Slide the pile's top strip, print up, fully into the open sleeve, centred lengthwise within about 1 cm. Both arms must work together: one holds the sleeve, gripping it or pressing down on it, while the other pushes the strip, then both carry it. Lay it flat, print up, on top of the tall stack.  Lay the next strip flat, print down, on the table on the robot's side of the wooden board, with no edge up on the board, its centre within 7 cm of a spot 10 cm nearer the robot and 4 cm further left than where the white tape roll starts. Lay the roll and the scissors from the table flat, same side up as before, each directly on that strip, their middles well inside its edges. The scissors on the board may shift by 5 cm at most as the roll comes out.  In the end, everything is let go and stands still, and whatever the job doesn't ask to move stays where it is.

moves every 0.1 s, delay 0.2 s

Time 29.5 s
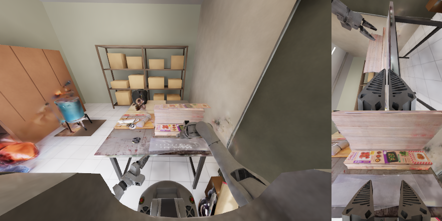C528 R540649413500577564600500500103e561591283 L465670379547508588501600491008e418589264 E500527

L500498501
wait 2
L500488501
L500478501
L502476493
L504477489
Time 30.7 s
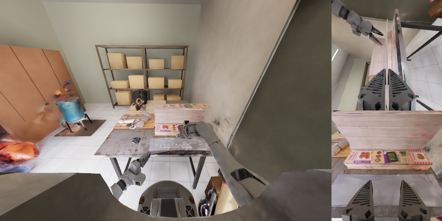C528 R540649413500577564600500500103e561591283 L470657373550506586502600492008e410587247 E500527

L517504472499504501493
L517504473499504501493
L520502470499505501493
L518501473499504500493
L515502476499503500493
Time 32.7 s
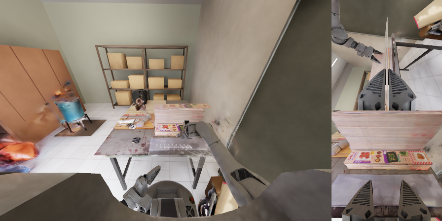C528 R540649414500577564600500500103e561591283 L491656345562508578501599489008e408584233 E500527

L501501498
L501501498
L501501498
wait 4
B506499500
B511499500
B516499501
B520499500
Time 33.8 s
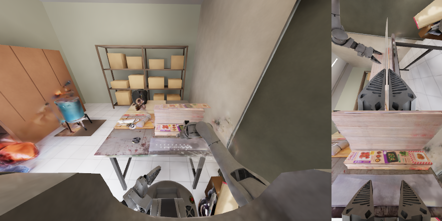C528 R540649414500577564600500500103e561591283 L491656344562508578500599490008e408584233 E500527

B521499500
B522499501
B522499500
B522500500
B522500500
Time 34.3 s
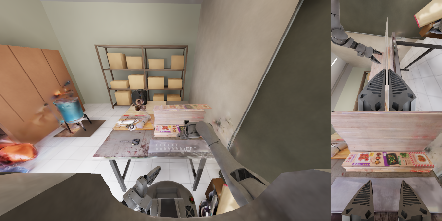C528 R541652414500577564600500501103e563594283 L493659344562508578501599490008e411587232 E500527

B522500500
B521500500
B521500500
B521501500
B521501500
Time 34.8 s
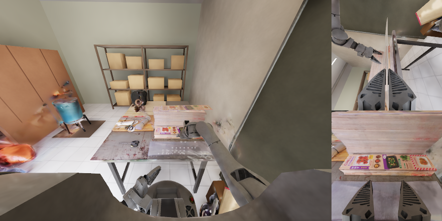C528 R541652414500577564600500499103e561594283 L492659345563508577500599489008e408587234 E500527

B522501501
B522501500
B522501500
B522501500
B522501500
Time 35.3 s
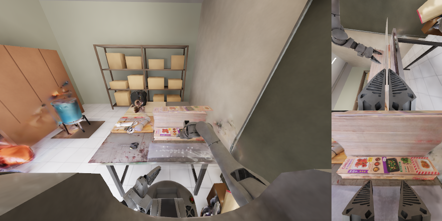C528 R539649410500577564600500500103e560592279 L491657341563508578500599489008e407585230 E500527

B522502500
B522502500
B522502500
B522501500
B521501500
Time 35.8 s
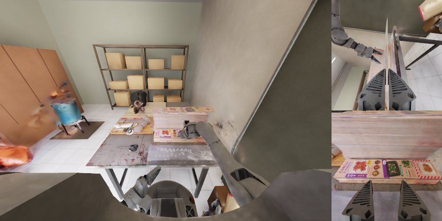C528 R541655416501577564600500499103e561598285 L492663347563508577500599489008e408590236 E500527

B521501500
B521501500
B522502500
B522502500
B522502500
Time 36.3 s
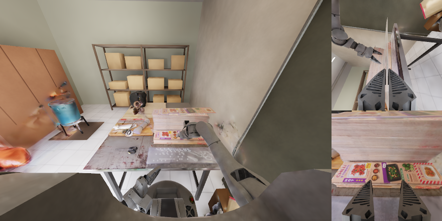C529 R540656412499577564600500501103e562598281 L492663342562508578501599489008e410591230 E500527

B522501500
B522501500
B522501500
B522501500
B522501500
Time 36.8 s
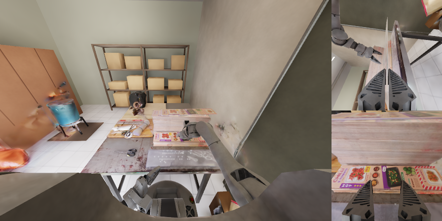C528 R541653414500577564600500500103e561596283 L492661344562508578500599489008e409588233 E500527

B521502500
B521502500
B521502500
B522501501
B522501500
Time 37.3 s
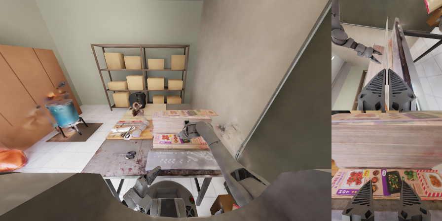C528 R540651414500577564600500500103e561594283 L491659344562508578500599489008e408586233 E500527

B522501500
B522501500
B517501500
B512501500
B507502500
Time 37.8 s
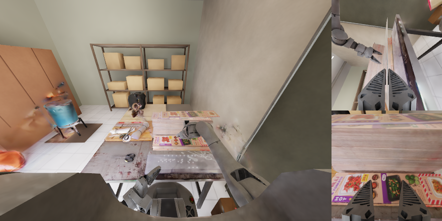C528 R539648413500577564600500499103e559590281 L490655344563508578500599489008e406583232 E500527

hold
hold
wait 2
R500505502495500500500
R501509505489500500500
R500509509486500500500
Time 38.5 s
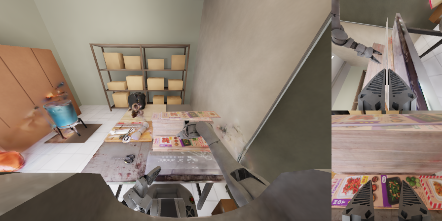C528 R538656410500578563600500500103e558597281 L489663341562508578500599489008e406591230 E500527

R499507511486500500500
R498501508492500500500
R498500507495500501500
R498506503494500501500e504484519
R499505504495500500500e505483519
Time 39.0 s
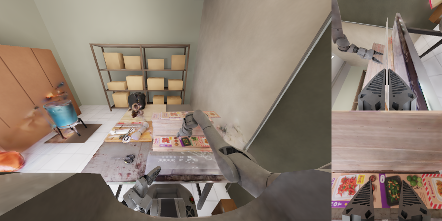C528 R539661413501588547600499499103e553586298 L489663341562508578500599489008e406591230 E500527

R505502506497500499500
R502503503
R499504502
R499506501
R500505501
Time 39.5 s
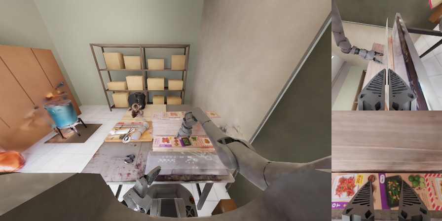C528 R538664414500591541600500499103e554581304 L489663341562508578500599489008e406591230 E500527

R500503500
hold
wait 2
R500502500
R499503500
R499504500
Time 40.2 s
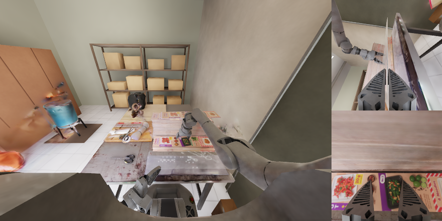C528 R538666414500591541600500499103e554581304 L489663341562508578500599489008e406591230 E500527

R499504500
R499503500
R499503500
R499503500500501499500
R499504500
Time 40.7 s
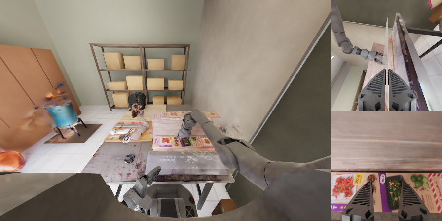C528 R538667414500591541600500499103e554581304 L489663341562508578500599489008e406591230 E500527

R499502500e506500501
Re508500501
R504501499
R503502499
R501502499
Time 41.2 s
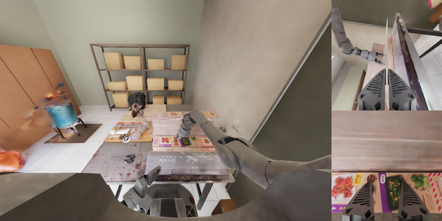C528 R537668415501591541600499499103e555581304 L489663341562508578500599489008e406591230 E500527

R501501499
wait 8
R501501495
R501502492
R499503490
R498503492
R498503493
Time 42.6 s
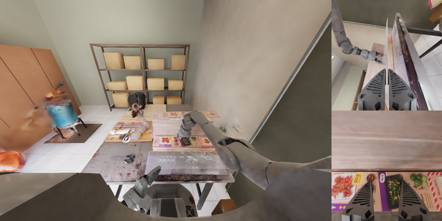C528 R538668414502591541600498499103e555582303 L489663341562508578500599489008e406591230 E500527

R499503492
R499503490
R499503491
R498503494e507503498
R499503496e507501499
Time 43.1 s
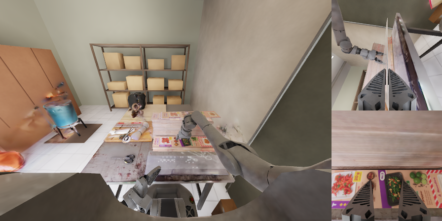C528 R538668411502591542600498498103e556584300 L489663341562508578500599489008e406591230 E500527

R501502498
R501502498
R501502498
R500502498
R500502498
R500502498
R500502498
R500502498
R500502498
R500502498
R500502498
R500502496
R500503495
R499504493
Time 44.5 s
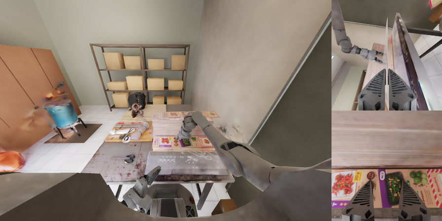C528 R538668411502591541600499498103e557585300 L489663341562508578500599489008e406591230 E500527

R499504491
R499504491
R499504490
R499504489
R499504491
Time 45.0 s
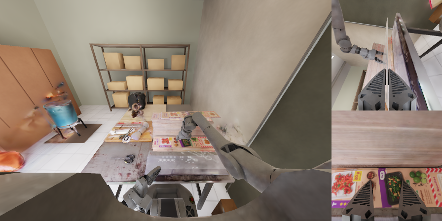C528 R538668409502591542600499498103e557586298 L489663341562508578500599489008e406591230 E500527

R499504494
R499504495e506501500
R499504495
R500503496
R500503496
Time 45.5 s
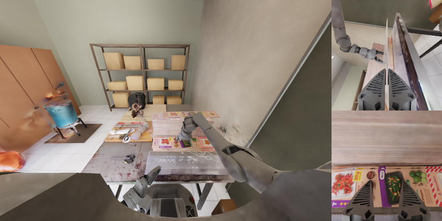C528 R538668407502591542600499498103e558588297 L489663341562508578500599489008e406591230 E500527

R500503496
R500503497
R500503497
R500503496
R500503496
R500503497
R500503497
R500503496
R499503491
R499503486
R499504483
R498505483
R498499488
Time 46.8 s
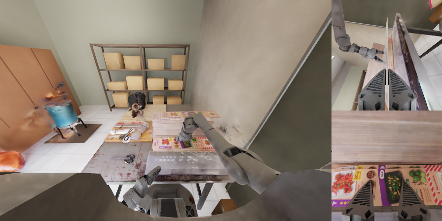C528 R538668405502591542600499498103e559589295 L489663341562508578500599489008e406591230 E500527

R499492494
R498493507
R497496518
R498496525500499501500
R499495526
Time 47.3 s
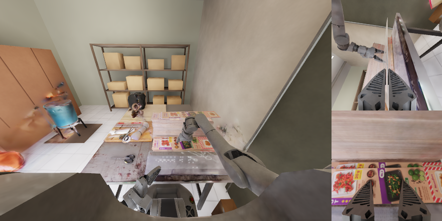C528 R538667403502592540600499499103e559589295 L489663341562508578500599489008e406591230 E500527

R502494519
R501495516
R500497514
R500496514e505490510
R499496512e506492508
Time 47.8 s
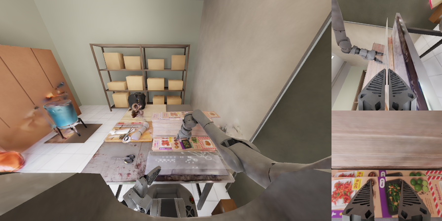C528 R538667412501592540600499499103e558583303 L489663341562508578500599489008e406591230 E500527

R502496512
R500497507
R500498506
R499500506
R499500508
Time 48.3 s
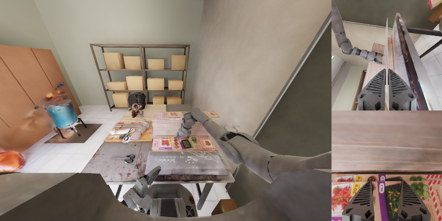C528 R538666416501592540600499499103e559579306 L489663341562508578500599489008e406591230 E500527

R499500507501499500500
R499499505
R500498502
R500498502
hold
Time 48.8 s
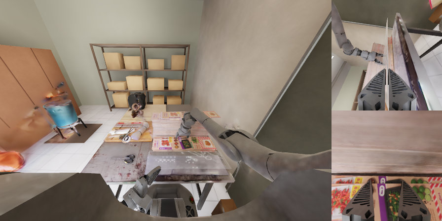C528 R537667418500591541600499500103e558578308 L489663341562508578500599489008e406591230 E500527

hold
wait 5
R500501503502501500500
R500501506504501500500
R501504502504501500500
R501507499
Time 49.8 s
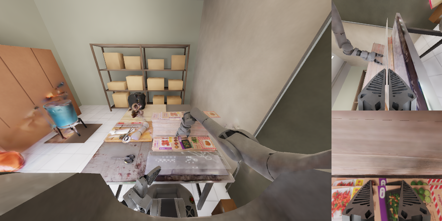C528 R537665420500590543600500499103e559578307 L489663341562508578500599489008e406591230 E500527

R502509497
R501508498
R501508497
R501507498
R500507498
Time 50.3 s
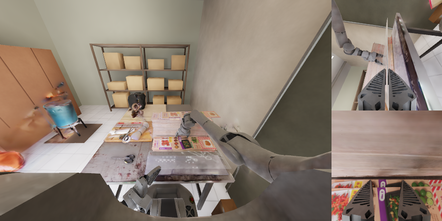C528 R537667421501589546600500499103e560580306 L489663341562508578500599489008e406591230 E500527

R501505498
R500503498
R500502498
R500503498
R501503498
R501503498
R501503498
R500502498
hold
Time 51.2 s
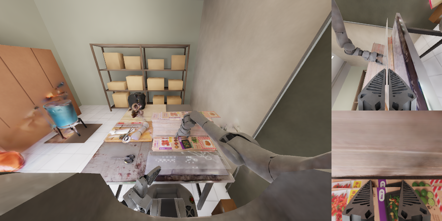C528 R537668421501589546600500499103e560580305 L489663341562508578500599489008e406591230 E500527

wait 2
R500502499
R500503498
R500503495
R500503492
R500503490
R500503490
R499503490
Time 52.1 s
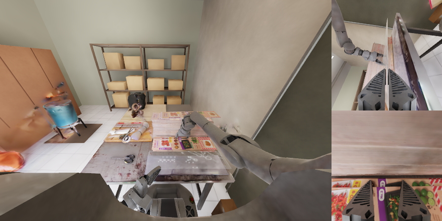C528 R537669419501589546600500499103e560582304 L489663341562508578500599489008e406591230 E500527

R499503490
R500503492
R500503495
R500503497
R500503497
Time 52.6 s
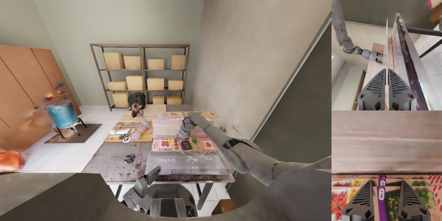C528 R537669416501589546600500499103e561584301 L489663341562508578500599489008e406591230 E500527

R500503497
R500503497
R500503497
R500503497
R500503497
R500503497
R500503497
R500503497
R500503497
R500503497
R500503500
R500503503
R500502505
R500502505
R500502503
R500502501
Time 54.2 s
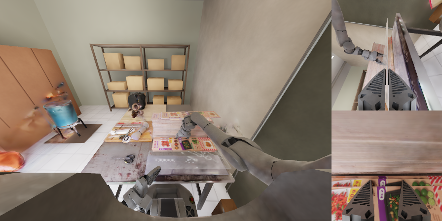C528 R538669418501589546600500498103e561583303 L489663341562508578500599490008e406591230 E500527

R500499499
R501495498
R500494502501500500500
R500494508503500500500
R501496507
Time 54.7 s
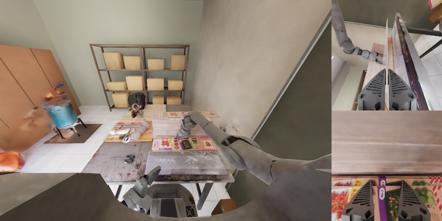C528 R537668418501589546600500499103e560582303 L489663341562508578500599490008e406591230 E500527

R501498507
R500499508502500500500
R500496511503500500500
R500496511503500500500
R501498510
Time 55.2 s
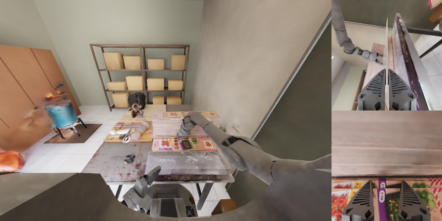C528 R537667420501588548600500499103e561582303 L489663341562508578500599490008e406591230 E500527

R501499510502500500500
R500498509
R500497506
R500495505
R500495505
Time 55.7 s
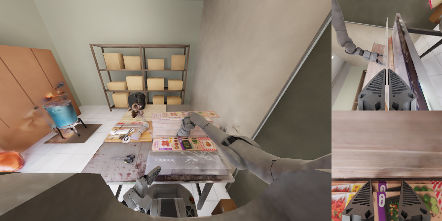C528 R537668422500587550600500499103e561582303 L489663341562508578500599490008e406591230 E500527

R500496505
R500496504
R500498503
R500499502
R501499502
hold
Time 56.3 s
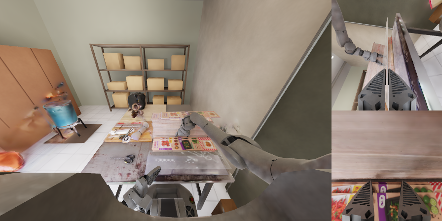C528 R537667423500586550600500499103e561582304 L489663341562508578500599490008e406591230 E500527

hold
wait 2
R500501502502500499500
R500502505503500499500
R499506501
R500508498
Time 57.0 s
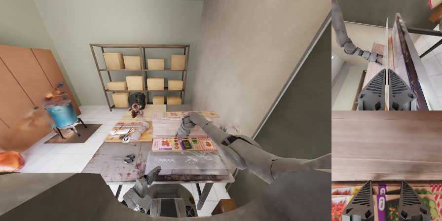C528 R538666425501585553600499499103e561582303 L489663341562508578500599490008e406591230 E500527

R500508497
R499508497
R499507497
R499505497
R499504497
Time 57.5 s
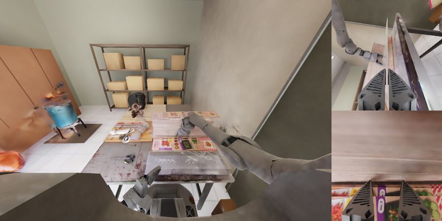C528 R538667426501584554600499499103e561583303 L489663341562508578500599490008e406591230 E500527

R498504497
R499503498
R499502499
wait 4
R500502500
R500503500
R500502500
hold
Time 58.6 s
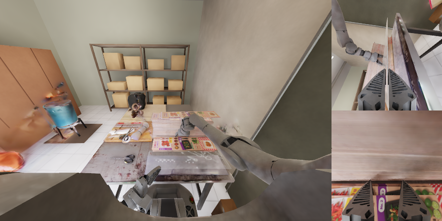C528 R537668425501585553600499499103e561583303 L489663341562508578500599490008e406591230 E500527

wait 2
B497501501
B493501501
B488501501
B489501501
B491501500
B494500500
hold
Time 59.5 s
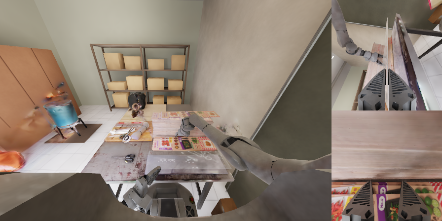C528 R539661426502585553600499498103e561575304 L490655343563508578500599490008e406583232 E500527

hold
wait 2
R500497498
R500492495498500500500
R501494489494501500500
R501498486492501500500
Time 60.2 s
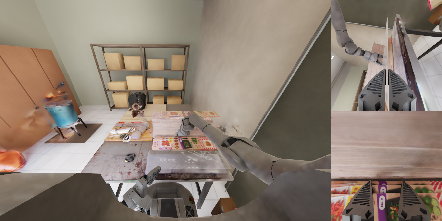C528 R539660426502585553600499498103e561575304 L490655343563508578500599490008e406583232 E500527

R499498494495500501500
R499500500
R499502502
R500503502
R501503504
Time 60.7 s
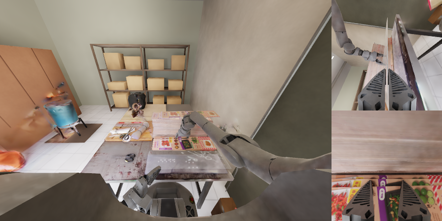C528 R539661421502589546600499498103e560573306 L490655343563508578500599490008e406583232 E500527

R501502506
R501502506
R500500500 B500500500
R500500500500500500500
R501498502
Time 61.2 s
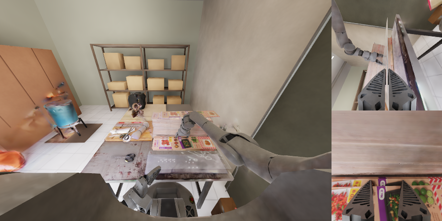C528 R539661423502589546600499498103e560573307 L490655343563508578500599490008e406583232 E500527

hold
hold
hold
R501500498497501500500
R501499495495501500500
R500497496495501500500
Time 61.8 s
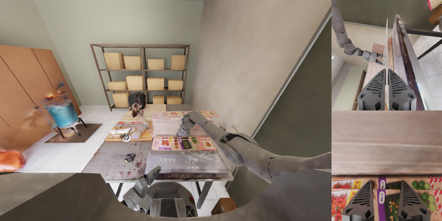C528 R539661423502589546600499498103e560572307 L490655343563508578500599490008e406583232 E500527

R500498497496500500500
R499499498
R499500499
hold
hold
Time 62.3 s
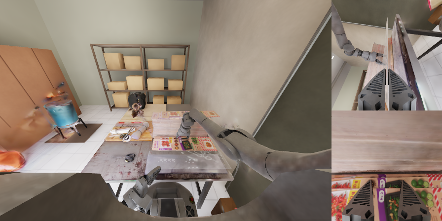C528 R540661420503591541600498497103e558569310 L490655343563508578500599490008e407583232 E500527

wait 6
R500499501
hold
hold
hold
hold
L501510499500501501493
L503520497500502502493
L503514506
L502505517
L502499520
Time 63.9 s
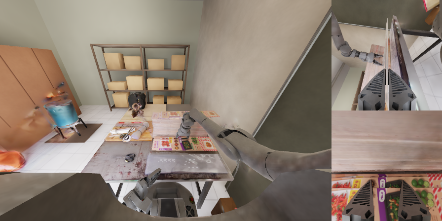C528 R539661420502591540600499497103e558569310 L490660342564509577498599489008e407584235 E500527

L502497519
L502492513
L502487507
L500487507
L500491507
